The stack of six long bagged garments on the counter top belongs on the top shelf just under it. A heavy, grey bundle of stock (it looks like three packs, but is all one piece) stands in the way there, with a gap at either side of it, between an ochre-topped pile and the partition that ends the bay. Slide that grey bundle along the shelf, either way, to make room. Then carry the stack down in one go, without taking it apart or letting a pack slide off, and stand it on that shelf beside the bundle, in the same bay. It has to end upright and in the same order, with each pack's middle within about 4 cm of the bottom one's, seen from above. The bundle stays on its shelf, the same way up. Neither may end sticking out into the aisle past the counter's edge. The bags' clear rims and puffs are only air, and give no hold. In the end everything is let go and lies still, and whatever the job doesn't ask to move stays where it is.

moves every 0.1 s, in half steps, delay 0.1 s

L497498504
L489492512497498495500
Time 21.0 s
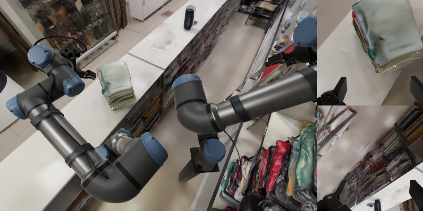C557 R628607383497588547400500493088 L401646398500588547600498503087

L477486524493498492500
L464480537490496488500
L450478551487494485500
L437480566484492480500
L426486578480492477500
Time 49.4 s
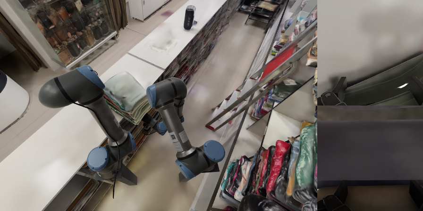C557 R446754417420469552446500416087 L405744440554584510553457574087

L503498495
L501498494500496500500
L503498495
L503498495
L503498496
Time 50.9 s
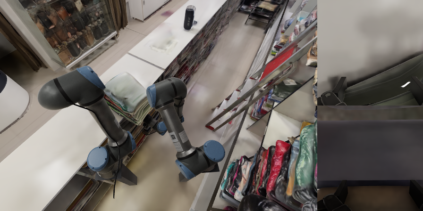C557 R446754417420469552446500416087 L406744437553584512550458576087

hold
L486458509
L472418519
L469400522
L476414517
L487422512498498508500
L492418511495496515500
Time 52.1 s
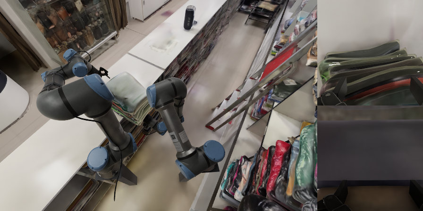C557 R446754417420469552446500416087 L401704442537593508553472580087

L505382505491494525500
L504426503495496515500
L502468502498498508500
hold
hold
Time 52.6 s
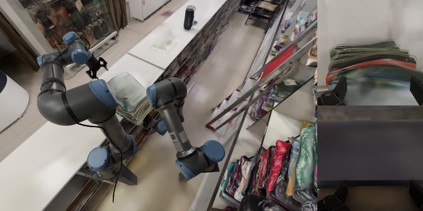C557 R446754417420469552446500416087 L402687442524597505553483583087

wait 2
L524502495
L582504480495502503500
L657506451491506506500
L715508421488510510500
L736514386487510512500
L727516364489510514500
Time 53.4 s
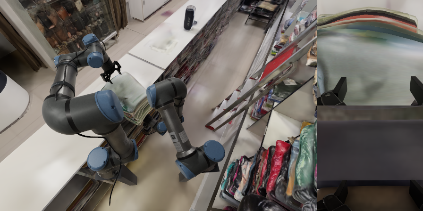C557 R446754417420469552446500416087 L432688432520598498557490581087

L696518357491510514500
L647514374494508511500
L588510414496506507500
L537504459
L508502489
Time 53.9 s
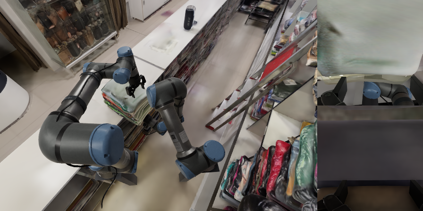C557 R446754417420469552446500416087 L467692406511599491562500578087

hold
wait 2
R500496500 L500512500
R500494502 L500524500
R500492502 L500532500
R500492500 L502532500
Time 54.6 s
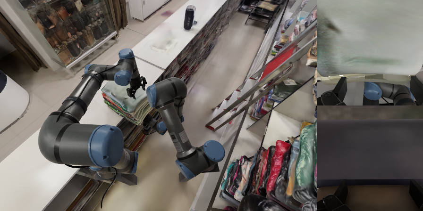C557 R446753417420469552446500416087 L468694405511599491563500578087

R500492500 L502530500
R498492500 L502528498
R498494500 L500524498
R500490500 L502520498
R502488500 L502514498
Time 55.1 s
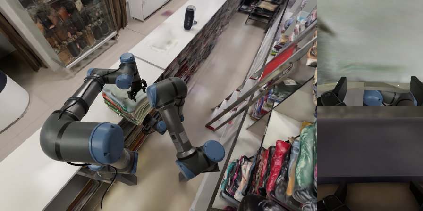C557 R446752417420469552446500416087 L468700405511599491563500578087

R500490498 L502508498
R500488500 L502506498
R500484500 L505504497
R500482500 L505504497
R500478500 L502494498
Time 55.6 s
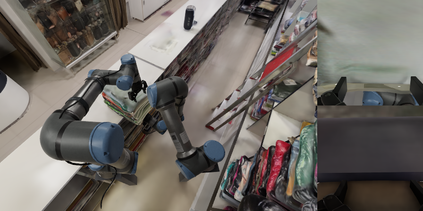C557 R446750417420470552446499416088 L469702405511599491563500578087

R500474502 L500486500
R500464502 L500472500
R500458502 L500466498
R500468502 L500476500
R500482502 L500490500
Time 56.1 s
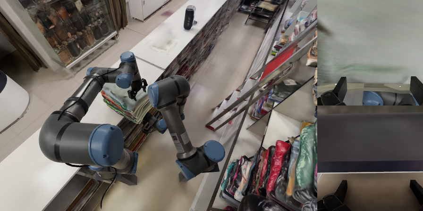C557 R446744417420470552446499416088 L469697404511599491563500578087

R500492502
R500492502
R500494502
R500492502
R500492502
R500492502
R500494502
R500496502
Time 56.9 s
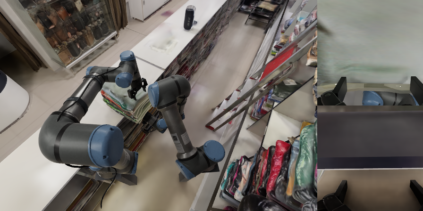C557 R446743417420470552446499416088 L469696404511599491563500578087

R511496504 L512502502
R523496507 L523502505
R533496509 L533502507498500498500
R533498509 L533502509
R533498509 L533502509
R533498509 L533502509
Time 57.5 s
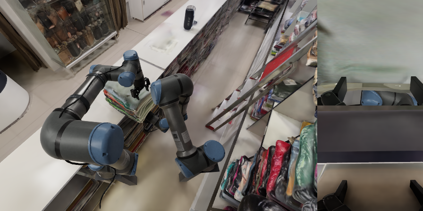C557 R451743418420469552446499416088 L474696405512599491563500578087

R533500509 L531502509498500500500
R529500508 L527502508
R529500508 L527502508
R529500508 L529502506498500498500
R533500509 L533502509
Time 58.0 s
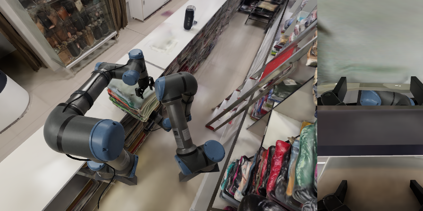C557 R457743420420469552446500416088 L480696407512599490563500578087

R533500509 L533502509
R533500509 L533502509498500500500
R533500509 L531502509
R533500507 L531504509
R529500506 L527504506498500498500
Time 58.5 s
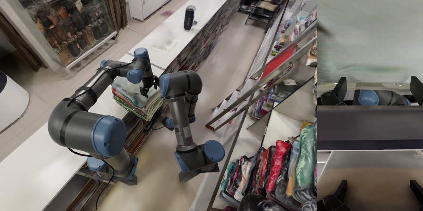C557 R465743422420469552446500416088 L488696409513599490563500578087

R529500506 L529502508
R529500508 L529502508
R533500509 L533502509498500500500
R531502509 L531504509
R533502509 L531502509
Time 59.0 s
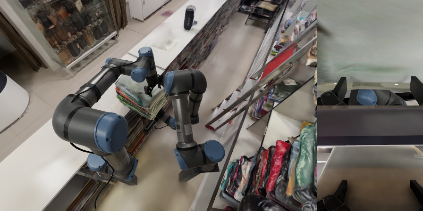C557 R472743424420469551446500416088 L495696411514598489563499578087

R533502507 L531504507496500499500
R533500507 L533502507
R529500506 L527504506
R529500508 L527502508
R529502508 L529504508
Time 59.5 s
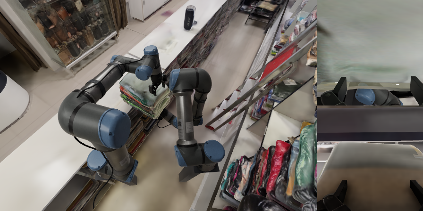C557 R479743426420469551446500416088 L502696413515598488563500578087

R533502509 L533504509
R533502507 L531504507498500498500
R533502507 L531502509
R533502507 L531502509
R533500509 L533504509
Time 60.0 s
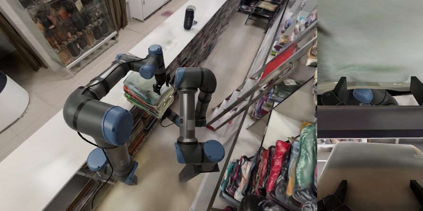C557 R486743428420469551446500416088 L509696415516598487563500578087

R529500506 L527504508
R529502506 L527504508
R529502506 L527504508
R533502509 L533504509
R533500509 L533504507
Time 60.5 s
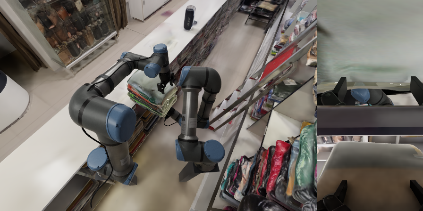C557 R493743430420469551446500416088 L516696417516598488563499578087

R533502507 L531504507
R531502507 L531504507
R533502507 L531504509
R529500506 L527504508
R529502506 L527504508
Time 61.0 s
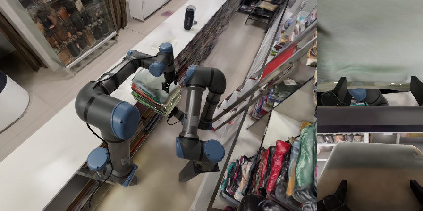C557 R500743432420469551446500416088 L523696419516598488563499578087

R529502506 L527504506
R533502509 L533504509
R533500509 L531504507
R533500509 L531504509
R533500507 L531504507
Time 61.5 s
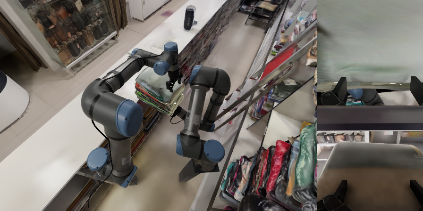C557 R507743434420469551446500416088 L530696421516598488563499578087

R533502507 L531506509
R529502506 L527506506
R529502508 L527506508
R529500508 L529504508
R533502509 L533504509
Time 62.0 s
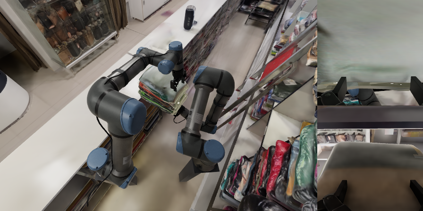C557 R514743435420469551446500416088 L537696423516598488563499578087

R533502509 L531506507
R533502509 L531506507
R533500509 L531506507
R523500505 L522504505
R521506506 L519510506
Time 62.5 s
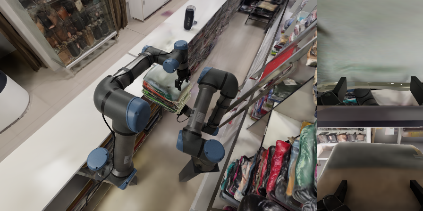C557 R521743437420469551446500416088 L544696424516598488563499578087

R523510507 L521514506
R531512509 L529516508
R527516508 L527520508
R523520507 L523526509
R519520506 L517526508
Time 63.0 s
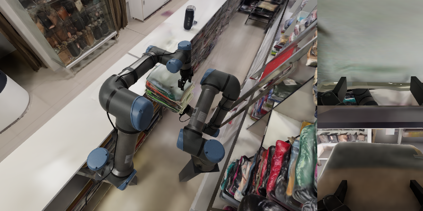C557 R525745439420469551446500416088 L549698426516598487563500578087

R515524505 L513528505
R511526506 L511530504
R509532506 L509536506
R507522504 L505528503
R506522501 L504528503
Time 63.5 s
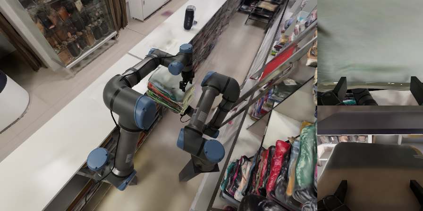C557 R529751440420469551446500416088 L552704428516598488563499578087

R504524501 L504530503
R504532503 L504538503
R504532503 L502538502
R504532503 L502540502
R504532503 L502540502
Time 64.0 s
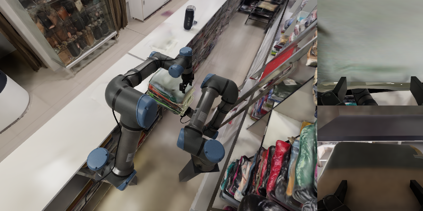C557 R529758441420469551446500416088 L553711428516598488563499578087

R505534503 L504538503
R505532503 L504538503
R504532503 L504538503
R504532503 L502538502
R504534503 L502538502
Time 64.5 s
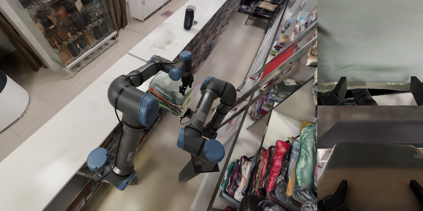C557 R530765442420469551446500416088 L553718429516598488563499578087

R504532503 L502540502
R504532503 L502538502
R504532503 L502538502
R504530503 L502534502
R504528503 L502536502
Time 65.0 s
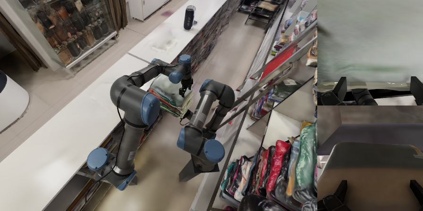C557 R530772443420469551446500416088 L554725430516598488563499578087

R504530503 L502536502
R504532503 L502538502
R504532503 L502538502
R504532503 L502538502
R504534503 L502538502
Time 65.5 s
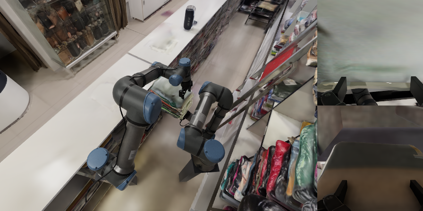C557 R531779444420469551446500416088 L554732431516598488563499578087

R504534503 L502538502
R504528501 L502534502
R504528501 L502534502
R504530503 L502536502
R504532503 L502540502
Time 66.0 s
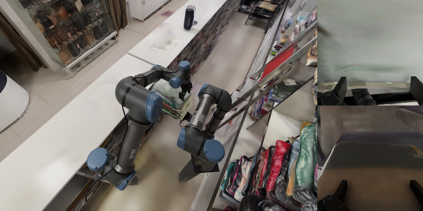C557 R532786445420469551446500416088 L555739432516598488563499578087

R504532503 L502540502
R502532500 L502538502
R504534503 L502538502
R504532503 L502538502
R504528503 L502534500
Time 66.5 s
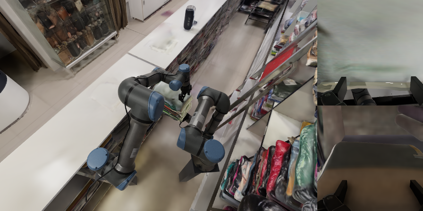C557 R532794446420469551446500416088 L555747433516598488563499578087

R504528501 L502534500
R504530501 L502536500
R504534503 L502540502
R502532502 L502538502
R502532502 L502538502
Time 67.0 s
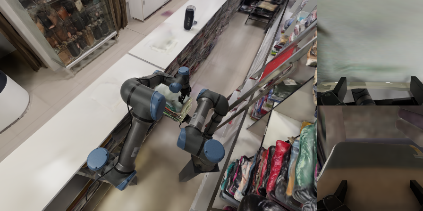C557 R533801447420469551446500416088 L556754434516598488563499578087

R502532500 L502538502
R504534503 L502538502
R504528501 L502534502
R502528502 L501532504
R502530502 L499534504
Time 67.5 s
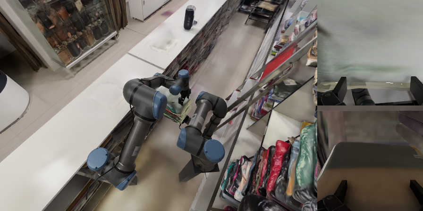C557 R533807447420469551446500416088 L556760434516598487563500578087

R501532504 L499538504
R499532504 L499538506
R494530507 L494536507
R490528508 L488532510
R490518508 L488524510
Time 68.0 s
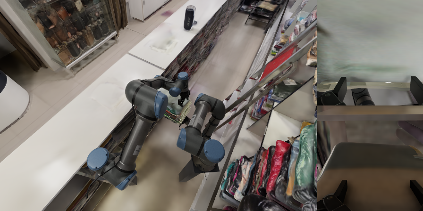C557 R533815449420470551446500416088 L556768436516598487563500578087

R486514509 L483522511
R481512512 L479518514502500502500
R481510512 L479516514
R481504514 L477512513501500504500
R480500516 L475510513
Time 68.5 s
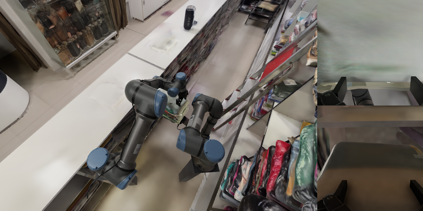C557 R529818451420470551446500416088 L552771439515598489562499578087

R475498519 L470508516501500504500
R475498519 L472506517
R474498519 L472506517503500505500
R485498513 L481504512
R485496513 L479502512
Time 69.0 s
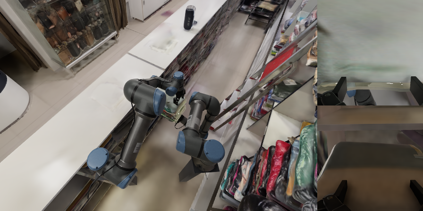C557 R523819455420470551446500416088 L547772443513599490562500578087

R483496515 L477502513502500502500
R474496519 L470502518
R475498519 L472504517503500505500
R475498521 L470502518
R475498521 L470502516503502505500
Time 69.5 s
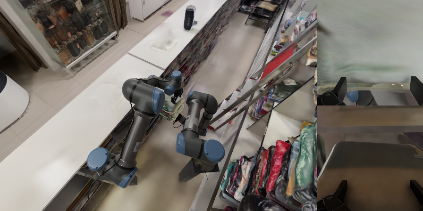C557 R518819458420469551446500416088 L541772446511599491562500578087

R473496521 L470502518
R478496518 L474502515504500503500
R478496518 L474502515
R478498518 L472502515503500505500
R475498521 L470504518
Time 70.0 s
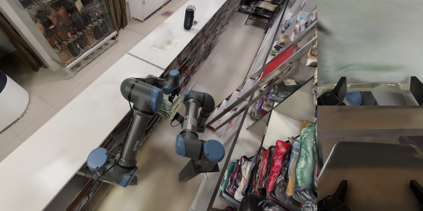C557 R512819462420469551446499416088 L536772450509599494562499578087

R475498521 L470504518
R475496521 L472502519502500502500
R475496519 L472504517
R475496521 L470504516503500505500
R477498520 L472504515
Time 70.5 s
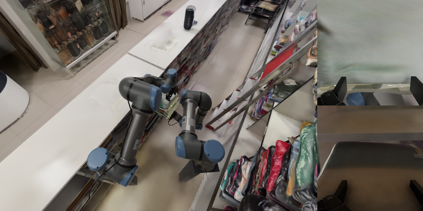C557 R506819466420469551446499416088 L529772454506600495563500578087

R477498520 L474502515503500505500
R477496520 L474502515
R475496521 L472502517501500504500
R473496521 L470502518502500502500
R473498521 L470504518503500505500
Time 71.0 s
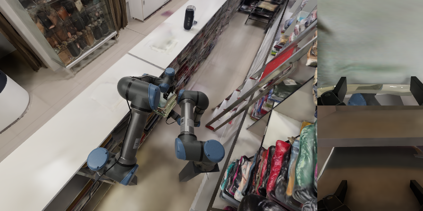C557 R500819469420469551446499416088 L524773458504600497562500578087

R473496521 L470504516
R475496521 L472504517
R477496520 L474504515502500502500
R480496518 L477504513
R482496517 L479504512
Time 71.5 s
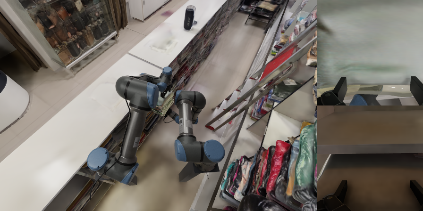C557 R494819474420469552446499416088 L517773462501600500562500578087

R483498515 L480504510
R485496515 L482504508
R487498514 L484504509
R487498512 L484504507
R489498512 L486504507
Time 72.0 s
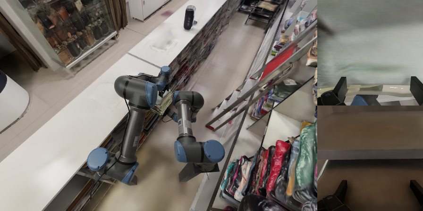C557 R490819476420469551446499416088 L513773464501600500562500578087

R490498508 L487506505
R492498509 L489506504
R492498509 L489506504
R492498509 L491506502
R494498507 L491506502
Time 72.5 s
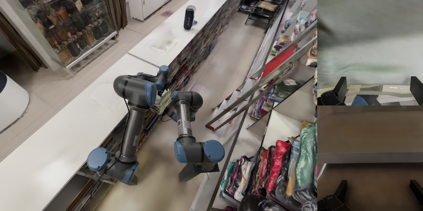C557 R487819478420469551446499416088 L511772466501600500562499578087

R494498507 L491506502
R494500507 L491506502
R494498507 L494506501
R497500505 L494506501
R497500504 L494506501
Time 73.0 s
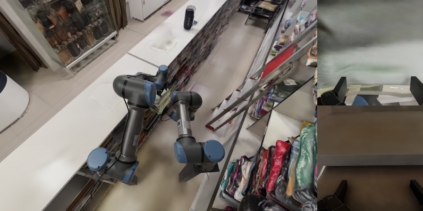C557 R486819479420469551446500416088 L509772467501600500562499578087

R497500505 L494506501
R497500504 L494506501
R497500505 L494506501
R497500504 L494506501
R495500505 L494508501
